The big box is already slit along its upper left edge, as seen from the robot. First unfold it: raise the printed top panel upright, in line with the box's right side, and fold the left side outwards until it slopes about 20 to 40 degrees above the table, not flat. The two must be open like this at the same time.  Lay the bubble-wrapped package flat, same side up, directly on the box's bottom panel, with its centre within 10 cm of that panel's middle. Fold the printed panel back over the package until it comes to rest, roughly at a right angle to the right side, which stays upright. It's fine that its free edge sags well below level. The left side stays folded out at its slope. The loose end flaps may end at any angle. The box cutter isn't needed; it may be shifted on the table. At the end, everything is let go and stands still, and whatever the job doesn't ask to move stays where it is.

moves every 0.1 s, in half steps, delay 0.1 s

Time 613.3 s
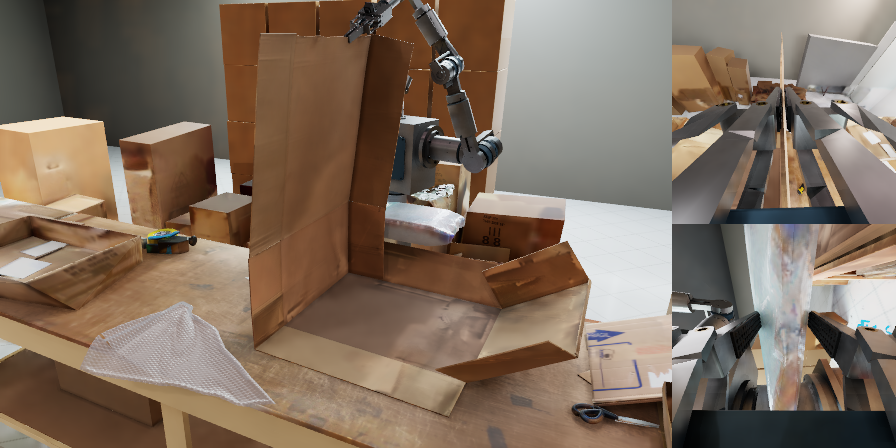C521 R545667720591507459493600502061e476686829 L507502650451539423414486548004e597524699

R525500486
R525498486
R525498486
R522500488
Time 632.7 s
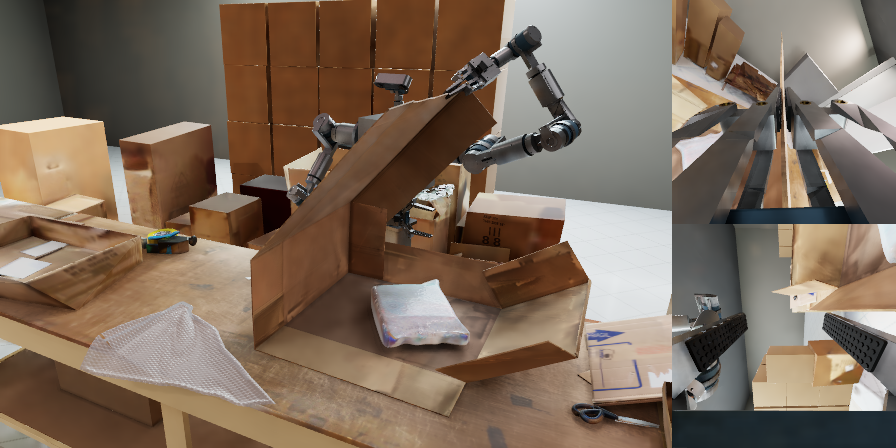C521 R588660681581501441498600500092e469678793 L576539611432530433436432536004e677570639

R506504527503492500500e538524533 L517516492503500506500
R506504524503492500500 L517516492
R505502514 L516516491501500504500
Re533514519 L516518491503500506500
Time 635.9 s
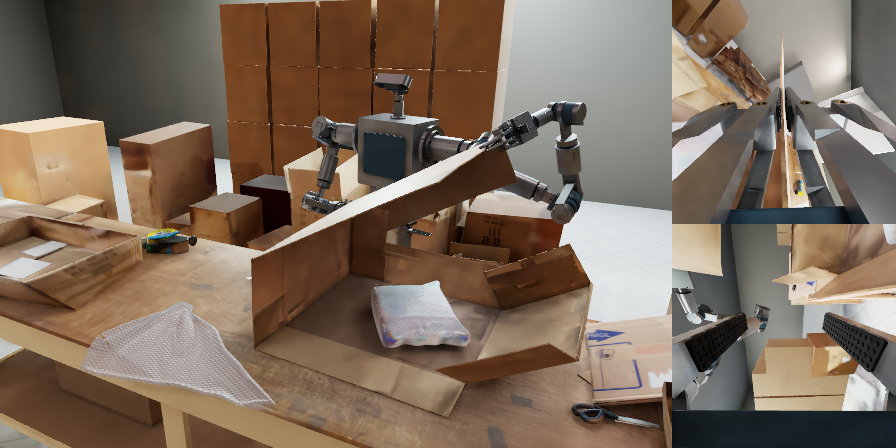C521 R589661686584503445497600501092e487684803 L601574598424519437458413524004e696629659

L515524492504500507500
L510520493503500506500
L512520495503500506500
L512522495503500506500
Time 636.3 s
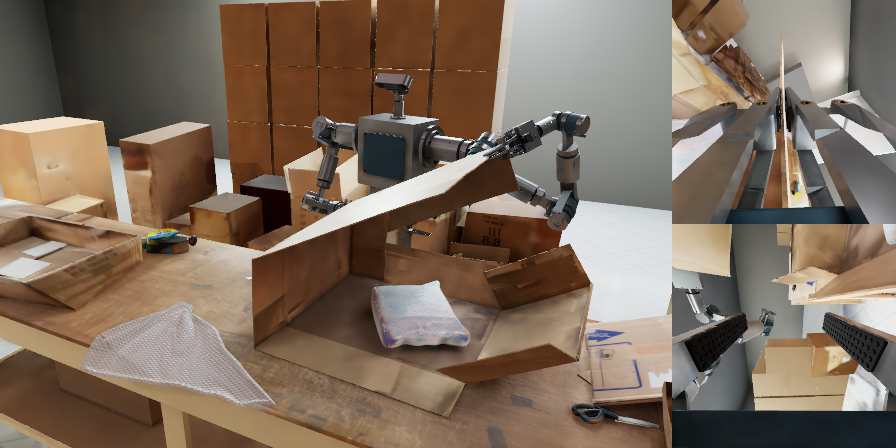C521 R589661686584503445497600501092e487684803 L604580596424517438462410522004e697637665

L509522495503500506500
L510522493503500506500e504524537
L512522495503500506500e504524537
L512524495503500506500
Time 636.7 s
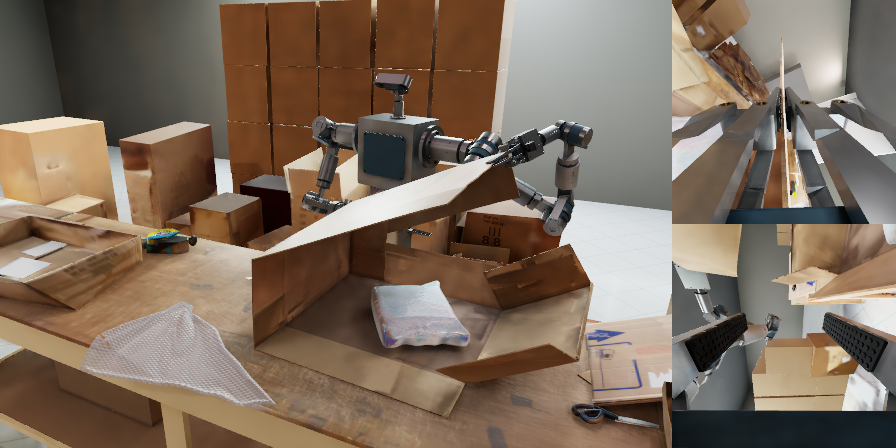C521 R589661686584503445497600501092e487684803 L606585595423516438465409521004e696642671

Re510502505 L510524493503500506500
Re510502505 L510520493503498506500
L509520495503498506500
L507522496503500506500
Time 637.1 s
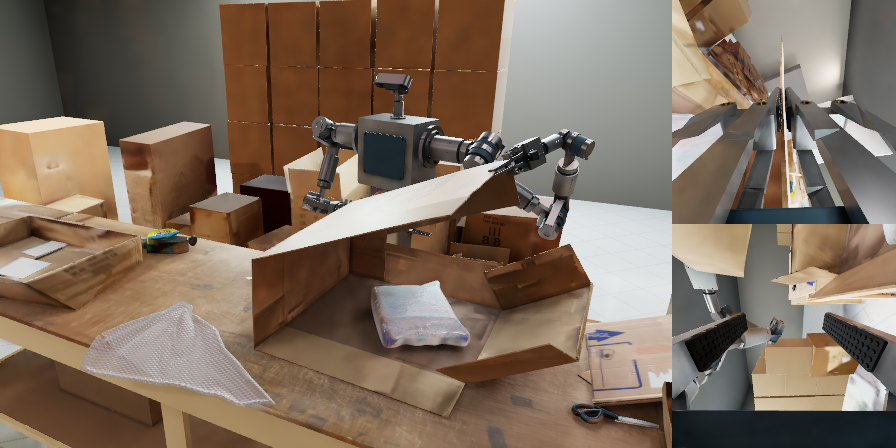C521 R589661686584503445497600501092e488684804 L608591594423514438468407518004e695648677

L509524495503500506500
L510524496503500506500
L510524496503500506500
L509524495503500506500
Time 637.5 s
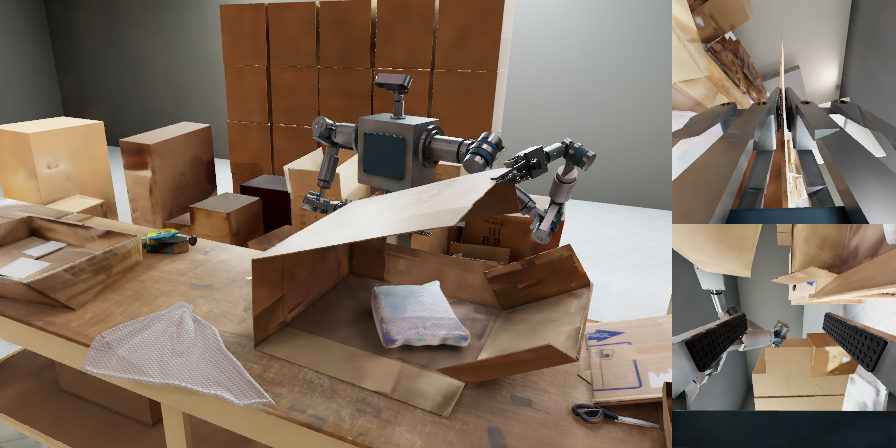C521 R589661686584503445497600501092e488684804 L610596593422513438471406517004e693653682

L509524495503500506500
L507522496503500506500
L507522496503500506500
L507522496503500506500
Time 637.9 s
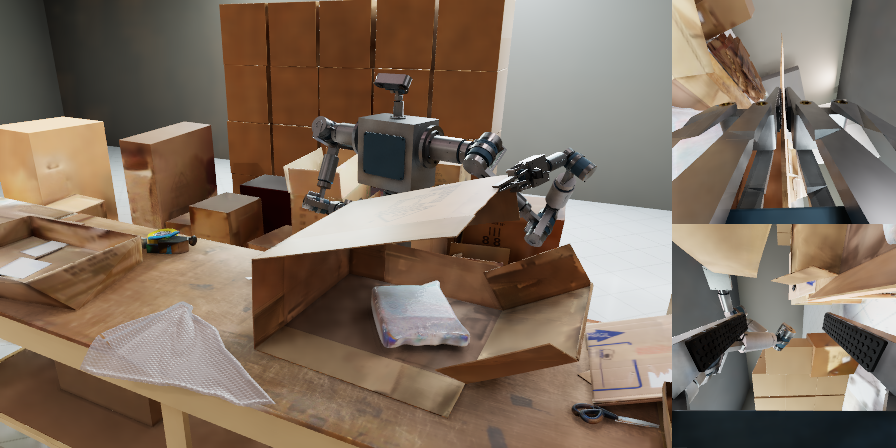C521 R589661686584503445497600501092e488684804 L612602592422511439475404515004e689658687

L507522496503500506500
L507524496503500506500
L506524497503500506500
L506524497503500506500
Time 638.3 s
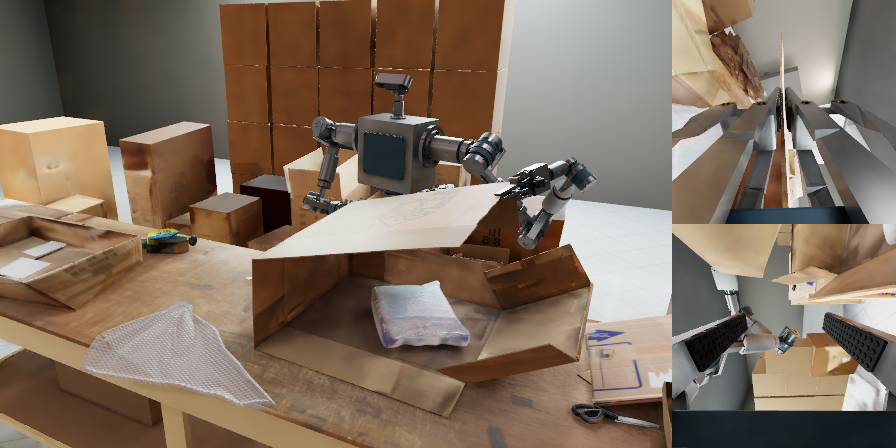C521 R589661686584503445497600501092e488684804 L613607591421510439478403513004e686662690

L506524497503498506500
L506522497503498506500
L495516488505504506527
L485510484510510505526
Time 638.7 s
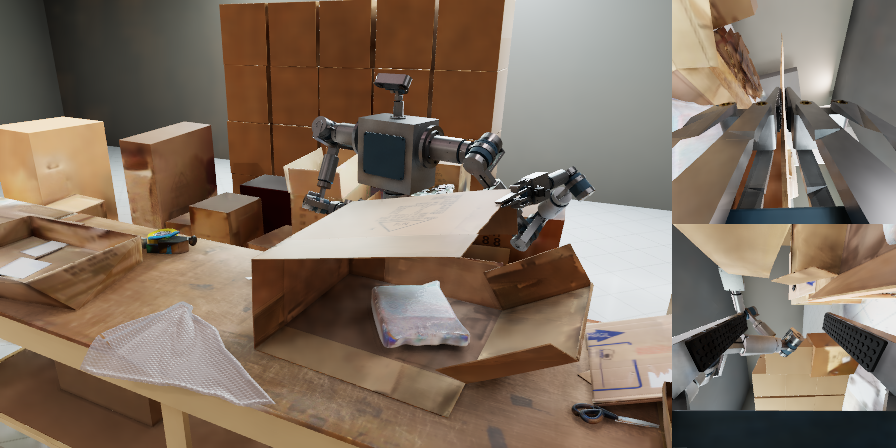C521 R589661686584503445497600501092e488684804 L614613590421508440482402510011e683665692

L481508482510512505518
L481506482510512505500
L482506484510510505500
L485508484508508503525
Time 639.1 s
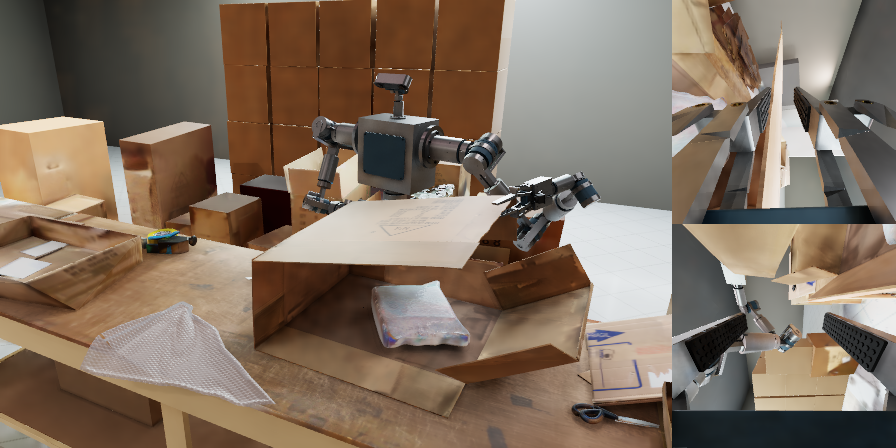C521 R589661686584503445497600501092e488684804 L610615586416510447485401504028e685663687

L485508481508508503525
L485508481508508503515
L485510481508508503500
L486510478508508503500
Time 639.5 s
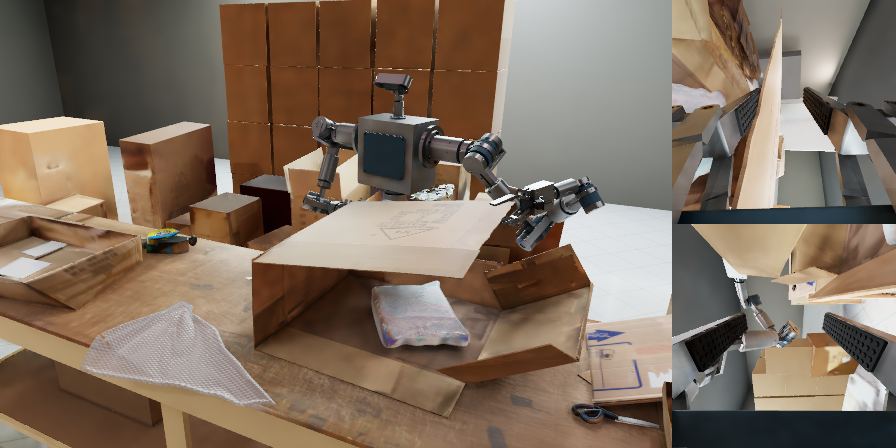C521 R589661686584503445497600501092e488684804 L607618582413512453488401498052e686660681

L487508479508506503500
L492504488504504502500
L494506487504504502510
L493510480506504500510
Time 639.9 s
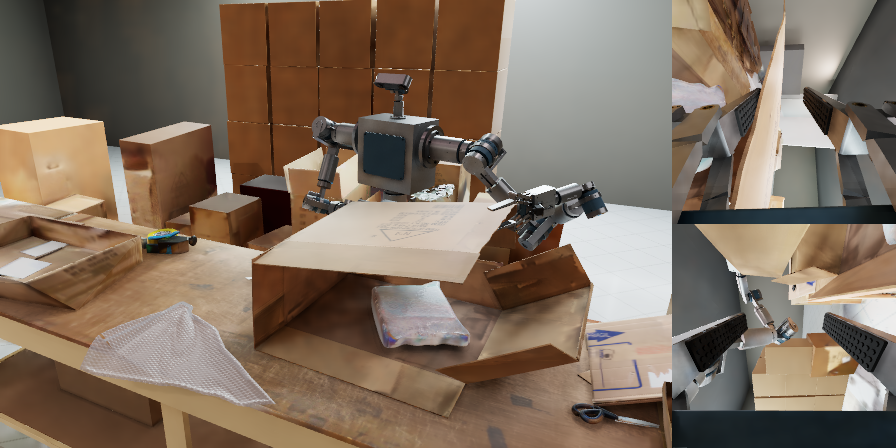C521 R589661686584503445497600501092e488684804 L604620579410513458489401494054e686658676

L493510477507504499506
L491510478508504500500
L491512475508504500500
L491512475506504500500
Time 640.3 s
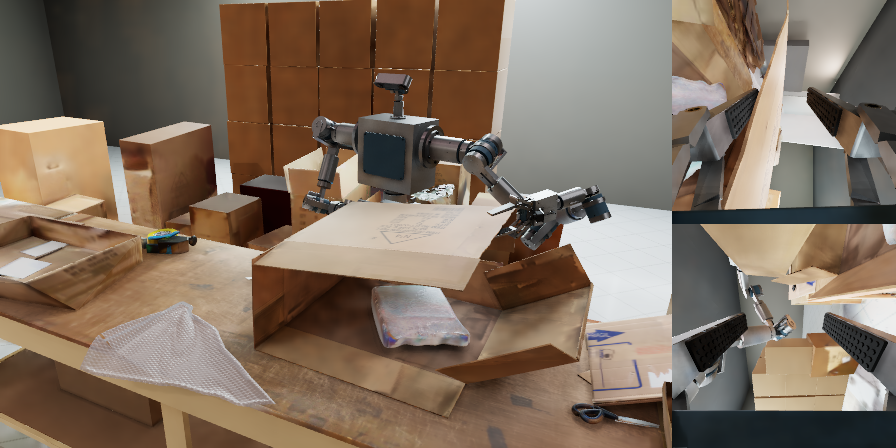C521 R589661686584503445497600501092e488684804 L603623574409515462488401488062e687655671

L491510478506504500500
L491510478507504499500
L493510477507502499510
L493510477506502500510
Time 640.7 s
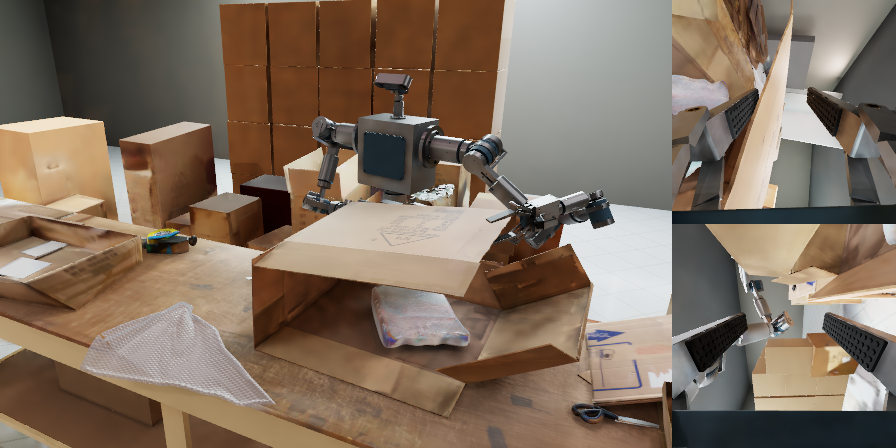C521 R589661686584503445497600501092e488684804 L601626569408518465487402484063e687651666

L491512478507504502506
L491512478508504500500
L491512475507504499500
L490510477506504500500
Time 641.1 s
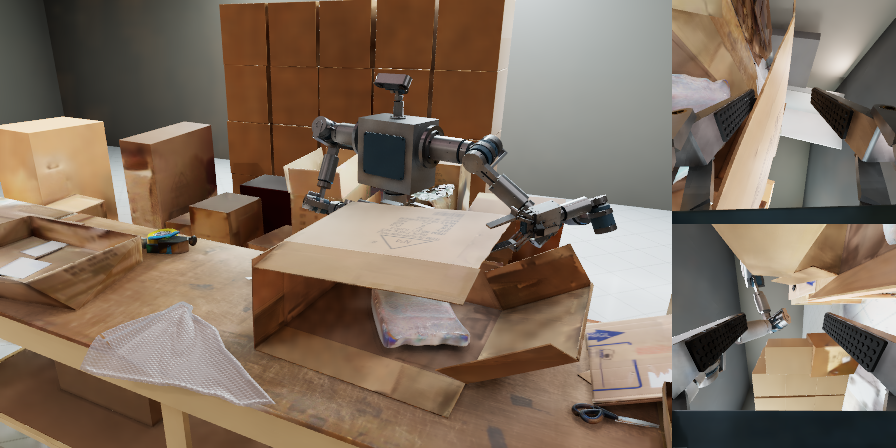C521 R589661686584503445497600501092e488684804 L599630564407520470486403478071e687647660

L491510478506504500500e486490470
L491510478507504499500e486488470
L491510478507502499507
L493516480507502499507
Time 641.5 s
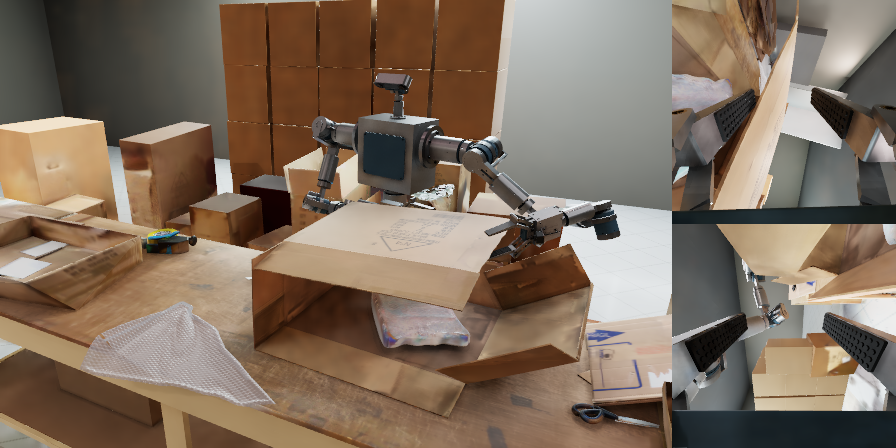C521 R589661686584503445497600501092e488684804 L597633560406523473485405473073e685644654

L491518481507502499505
L491516481507502499500
L490514482504502499500
L490516482504502499500
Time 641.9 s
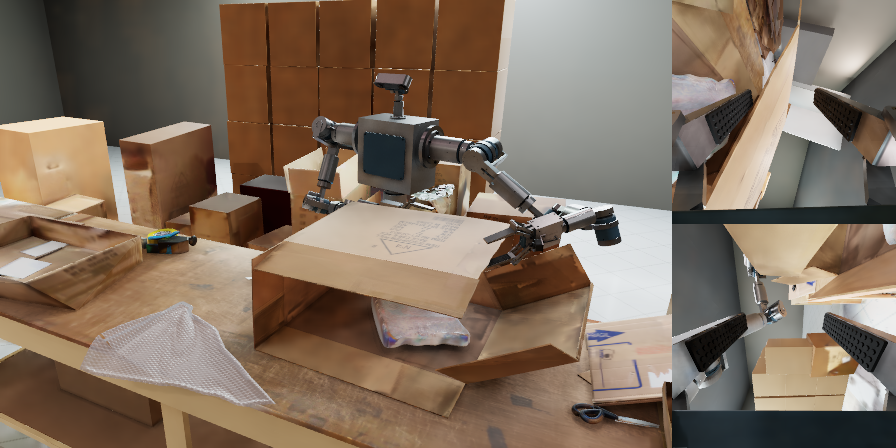C521 R589661686584503445497600501092e488684804 L595637556406525476483406469077e684641650

L491516481507502499500e482490474
L491514481507502499500e479490471
L490514482506502497505
L488520484506502497505
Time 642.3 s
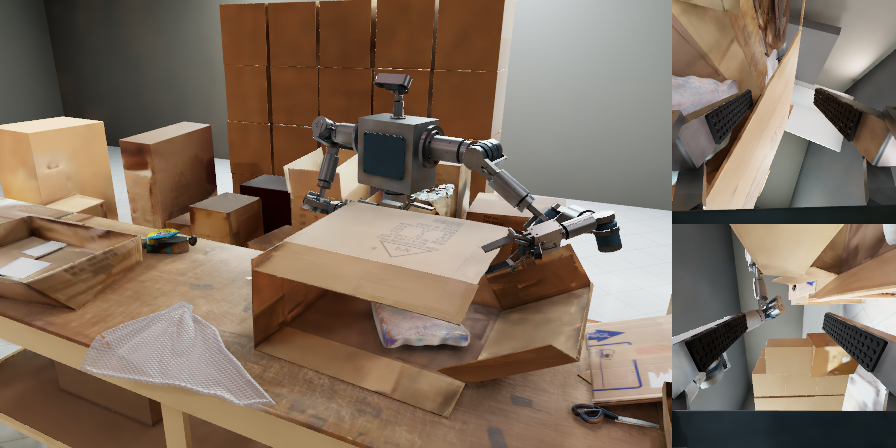C521 R589661686584503445497600501092e488684804 L593641552406527479481408465077e681639645

L489520485506502497500
L489520485506502497500
L491516484504500499500
L489518485506500497500
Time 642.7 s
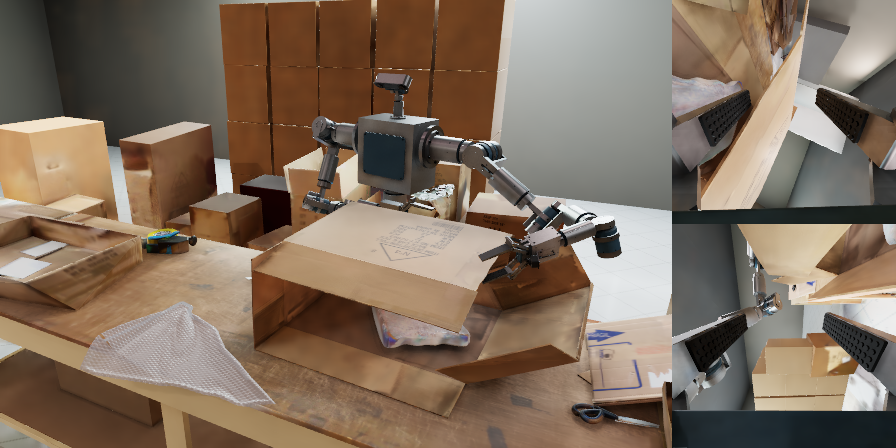C521 R589661686584503445497600501092e488684804 L590646549406531482478410461081e678635640

L489518485506502497500e477494478
L489516485506502497500e473496476
L489520488
L491522487503500497500
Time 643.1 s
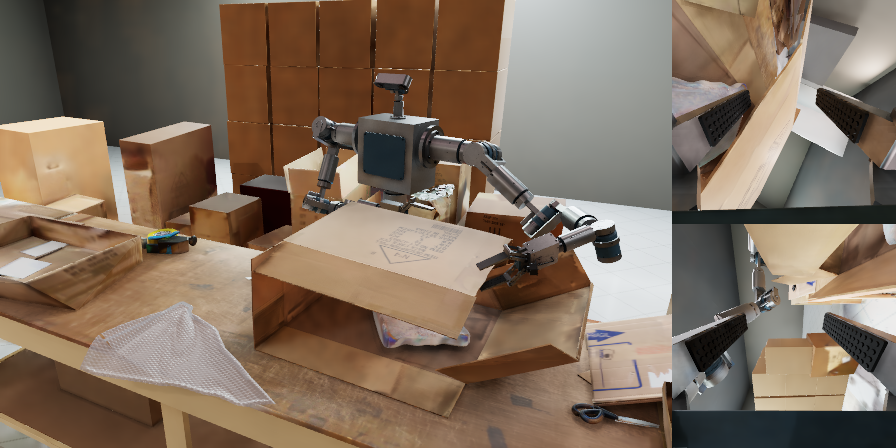C521 R589661686584503445497600501092e488684804 L589650546407533484476412458081e675633637

L489520488506500497500
L489520488506502497500
L489520488504502496500
L491520487506500497500
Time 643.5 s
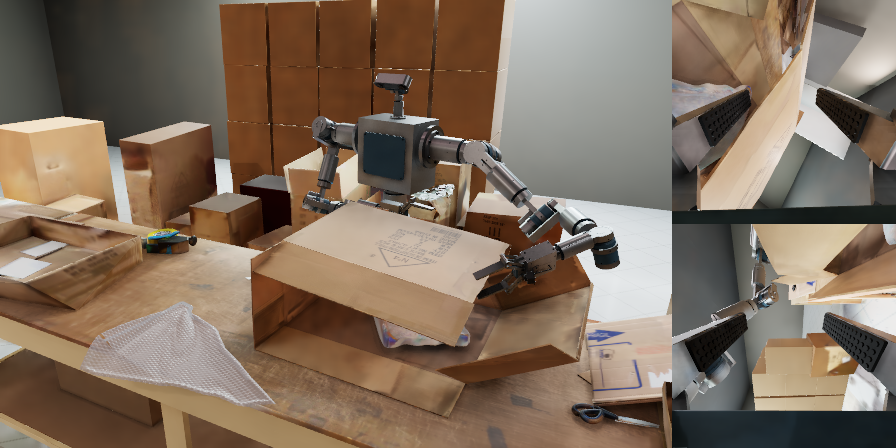C521 R589661686584503445497600501092e488684804 L587656544408537487473415455081e671631633

L492520488504500499500e474498483
L491518490504500499500e471498483
L489522494503500497500
L492522497502500496500
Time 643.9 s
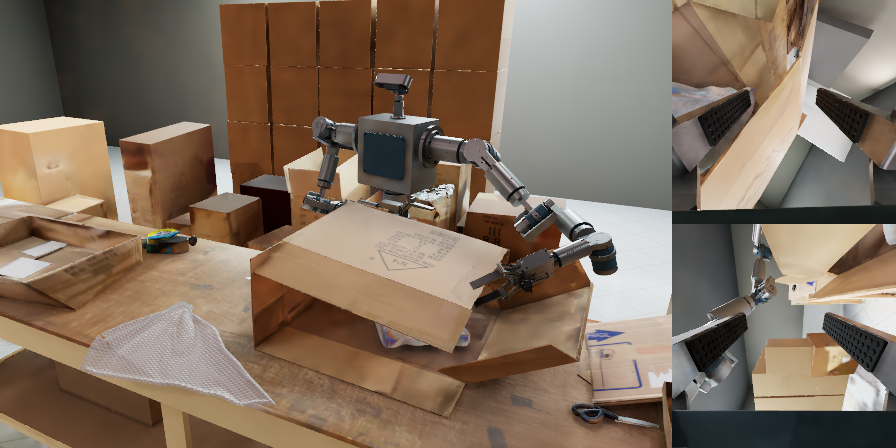C521 R589661686584503445497600501092e488684804 L585660542408539488471417452081e667630630

L493526498
L493524498501500499500
L493526498503498497500
L493524498
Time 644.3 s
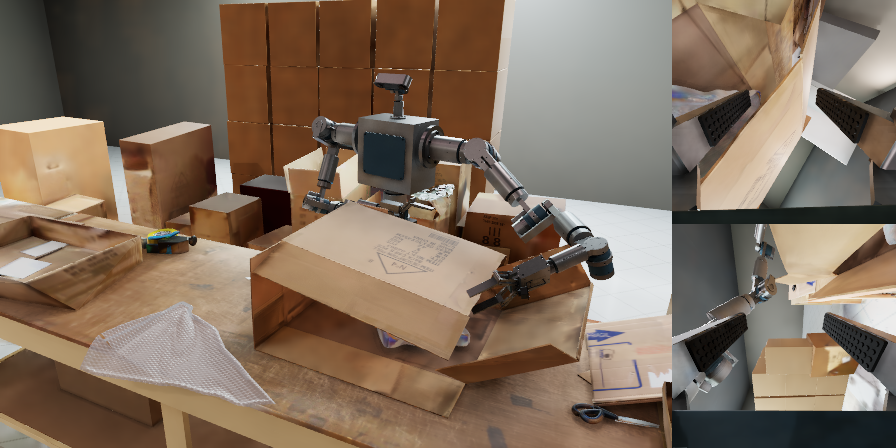C521 R589661686584503445497600501092e488684804 L584666542409541489469418451081e665631629

L493526501501500499500
L493526501503500497500
L493524498
L494524500500500497500e483514499
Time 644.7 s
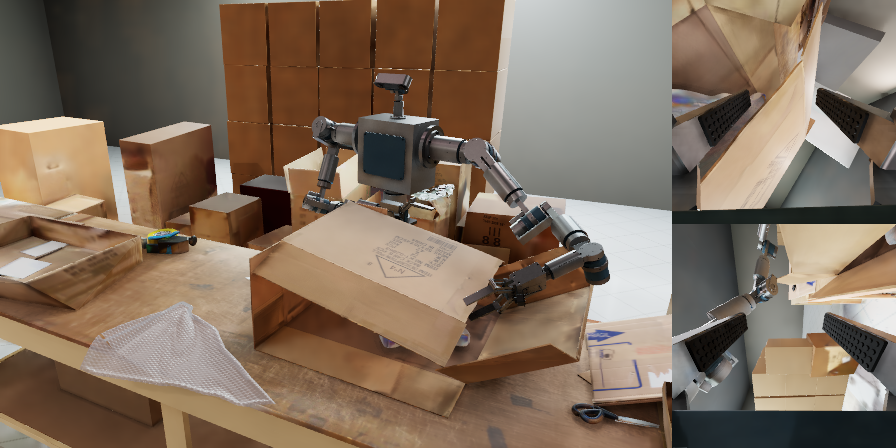C521 R589661686584503445497600501092e488684804 L582672543410543490467420450081e663632629

L493526501502500496500e484516501
L492524500
L493524501501498499500
L493526501502498496500
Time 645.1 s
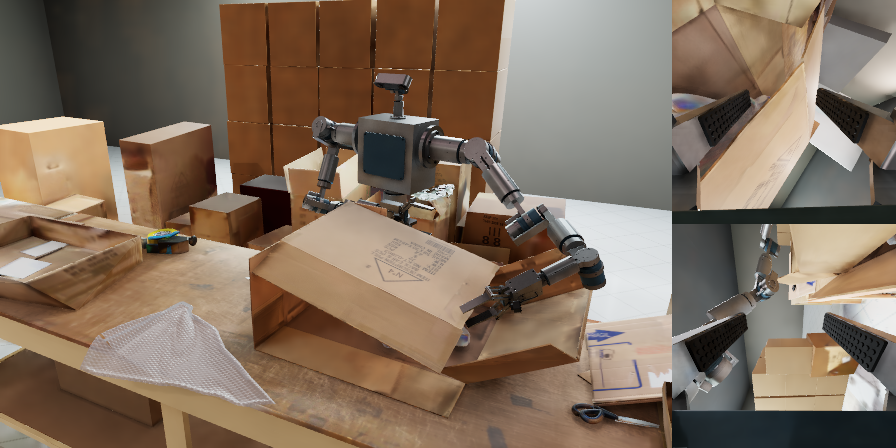C521 R589661686584503445497600501092e488684804 L581678543411545490465421449081e661634629

L494528503
L494526503
L506508500
L518490500
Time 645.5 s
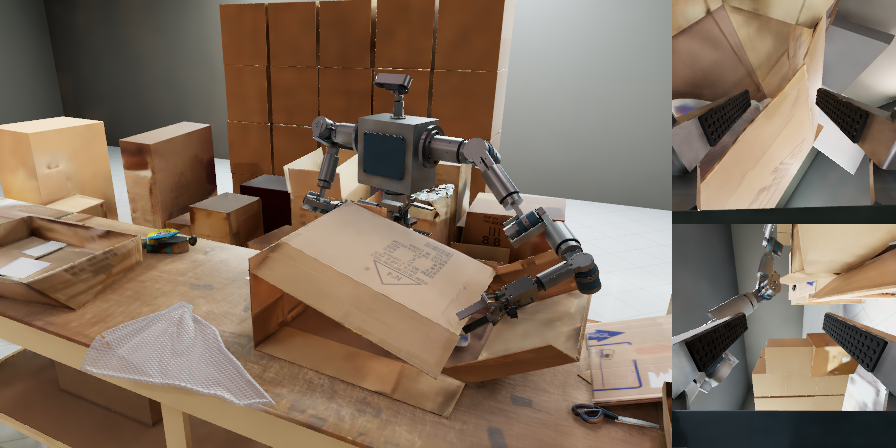C521 R589661686584503445497600501092e488684804 L579683544412546490464422449081e660636630

L524484500
L524484500
L523484501
L523484501
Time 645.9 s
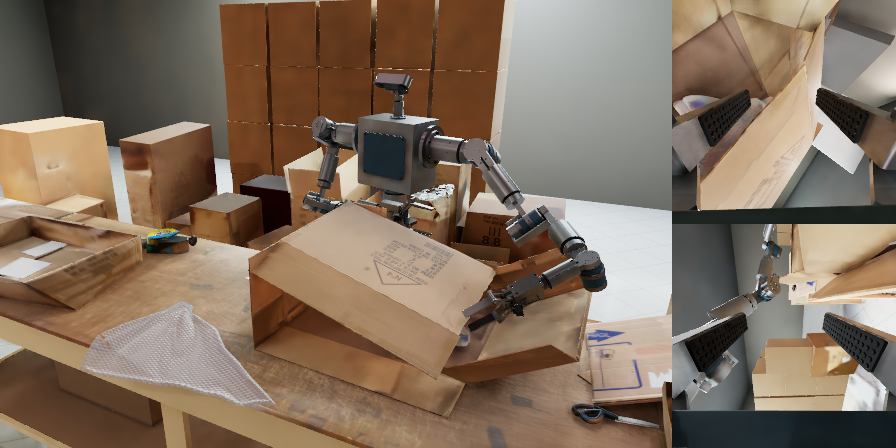C521 R589661686584503445497600501092e488684804 L584681544412547490464422449081e662635630

L524484500e501496499
L517488498e496498498
L508486500
L508476500
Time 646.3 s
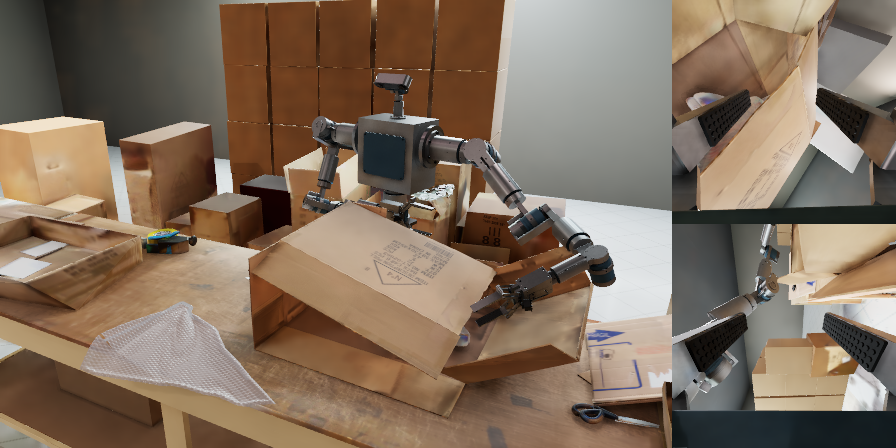C521 R589661686584503445497600501092e488684804 L588677545412546490465422449081e664634631

L510472499
L510472499
L510474499
L510474499
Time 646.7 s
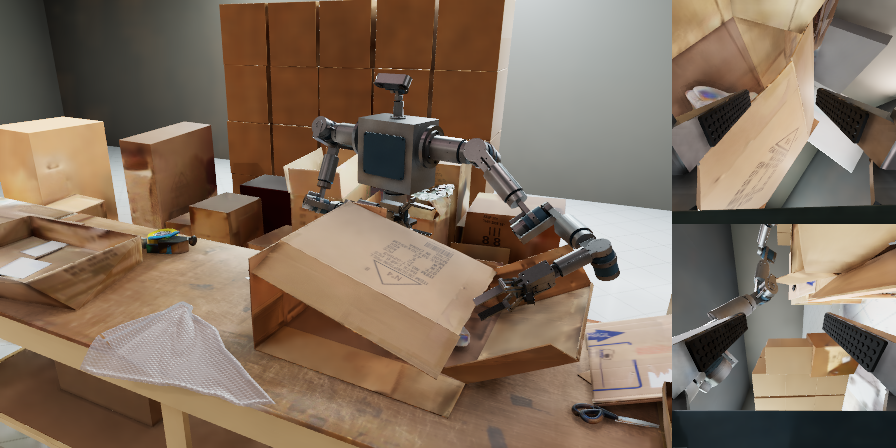C521 R589661686584503445497600501092e488684804 L590672545412547490464422449081e666633631

L509474498
L507482499
L504482499
L504480499
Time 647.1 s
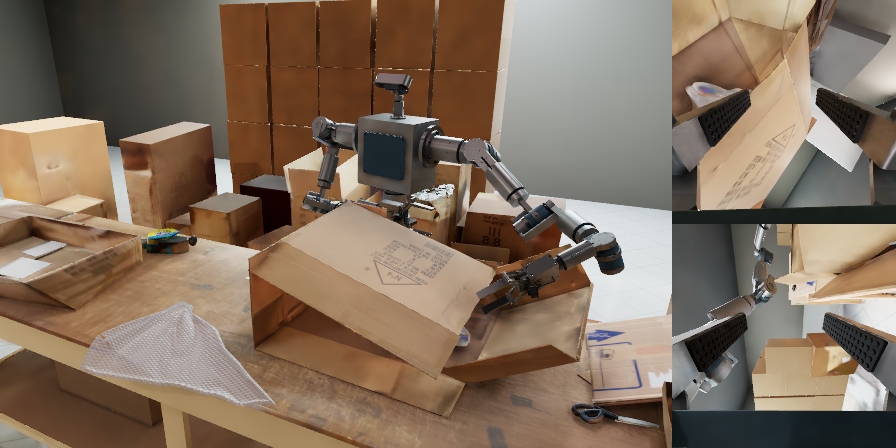C521 R589661686584503445497600501092e488684804 L592668545412547490464422449081e667631631

L504482499
L503482497
L503484497
L503486497
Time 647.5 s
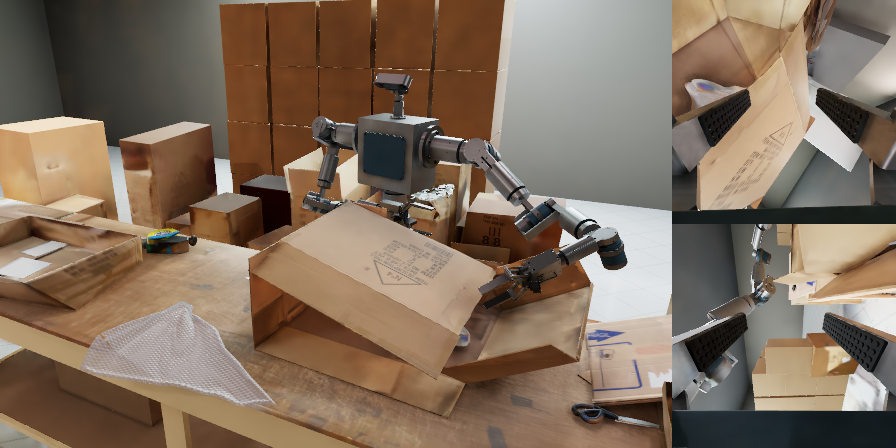C521 R589661686584503445497600501092e488684804 L593664545412547490464422448081e668630631

L501486499
L501488499
L501490499e490500495
L501490499e490500495
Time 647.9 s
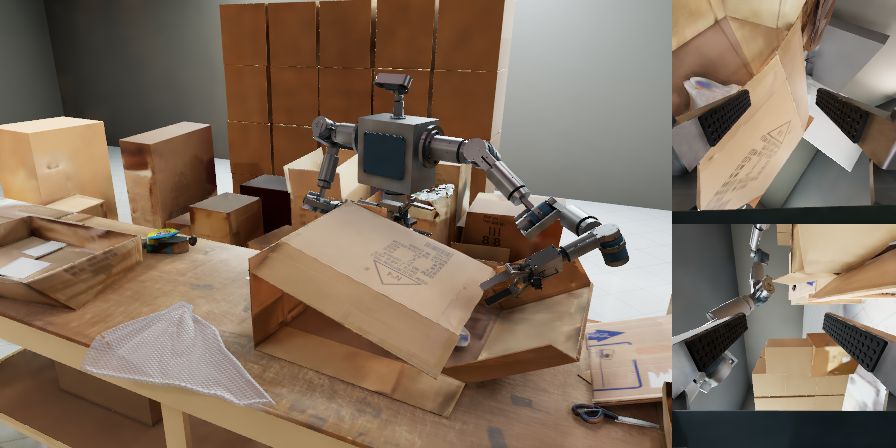C521 R589661686584503445497600501092e488684804 L593662545412547490464422449081e668629631

L503490497
L501492499
L501492499
L500492497
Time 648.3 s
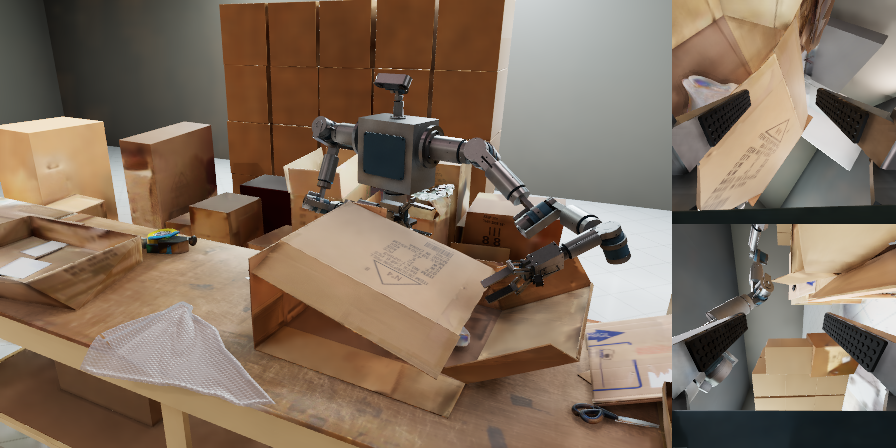C521 R589661686584503445497600501092e488684804 L594660546412546490465422449081e667629630

L500494497
L501494499
L501494499
L500494497
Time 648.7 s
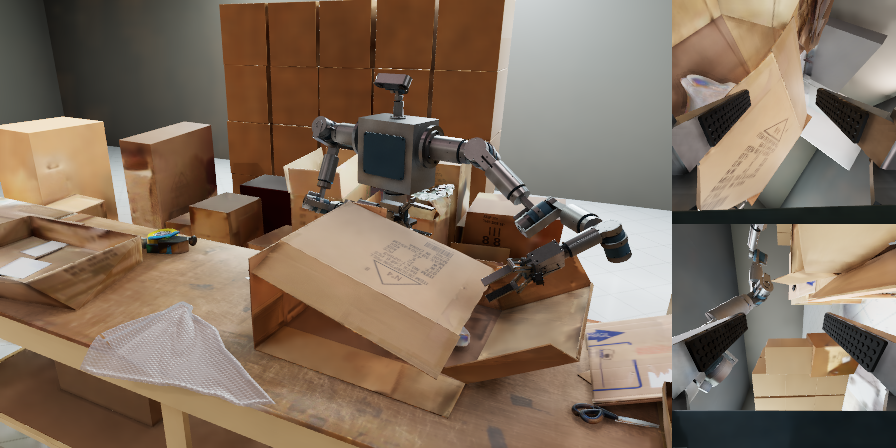C521 R589661686584503445497600501092e488684804 L594659545412546490465422449081e668629630

L501494499
L501494499
L501496499
L499494499
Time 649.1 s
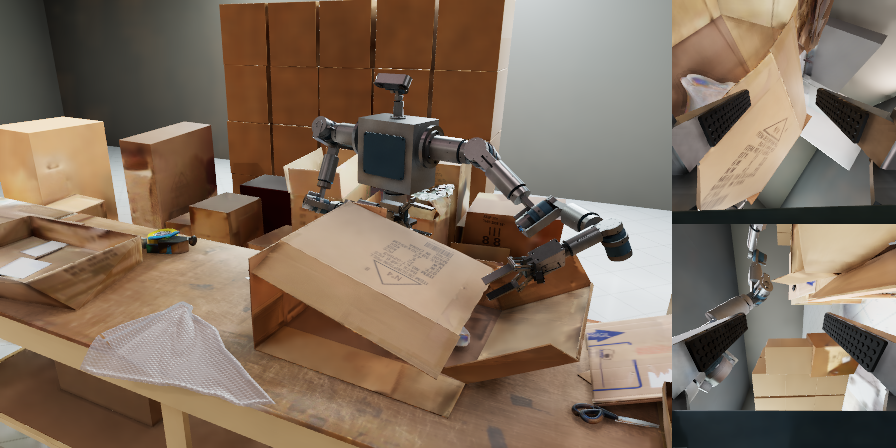C521 R589661686584503445497600501092e488684804 L594658545412546490465422449081e668628630

L499494499
L501494499
L501496499
hold
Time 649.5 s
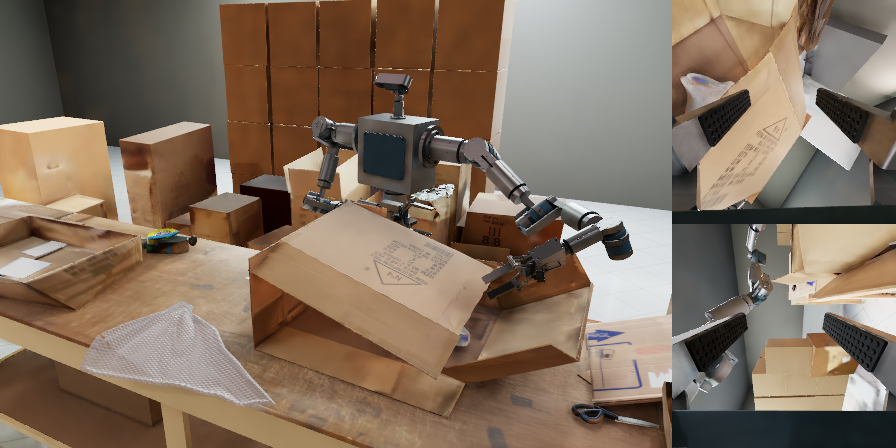C521 R589661686584503445497600501092e488684804 L594657545412546490465422449081e668628630

hold
hold
hold
hold
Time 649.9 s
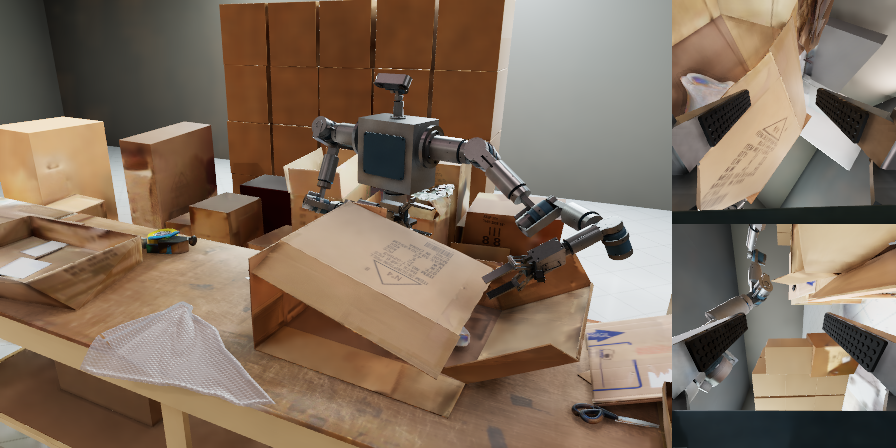C521 R589661686584503445497600501092e488684804 L594657545412546490465422449081e668628630

hold
hold
hold
hold
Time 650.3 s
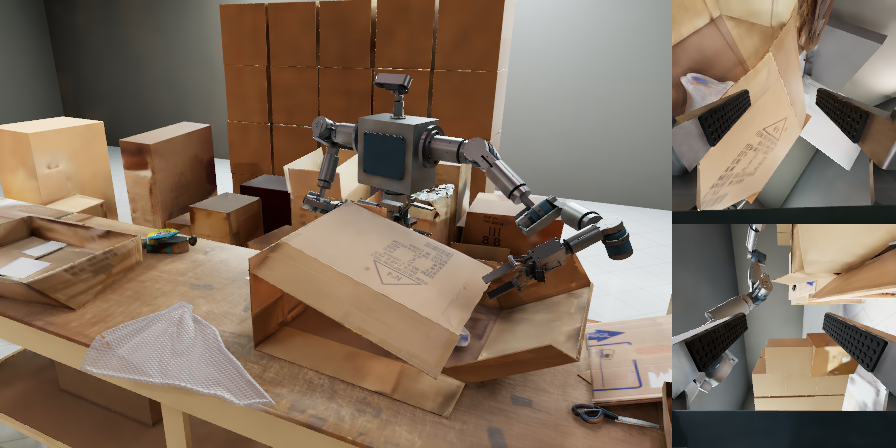C521 R589661686584503445497600501092e488684804 L594657545412546490465422449081e668628630

hold
hold
hold
hold
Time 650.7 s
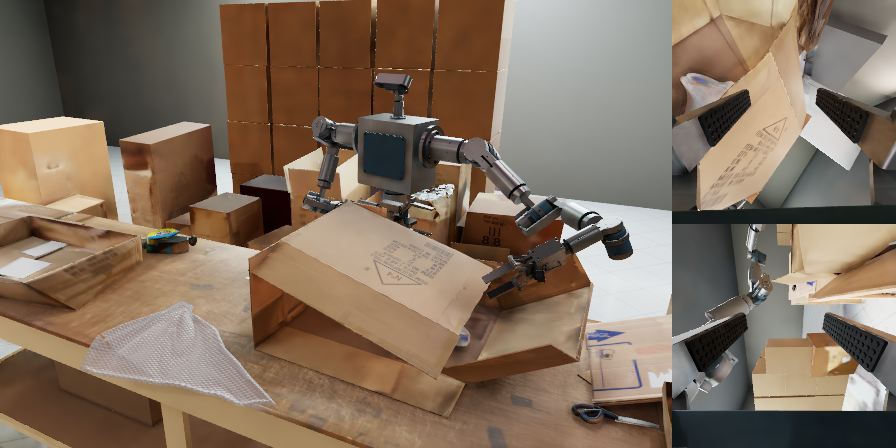C521 R589661686584503445497600501092e488684804 L594657545412546490465422449081e668628630

done
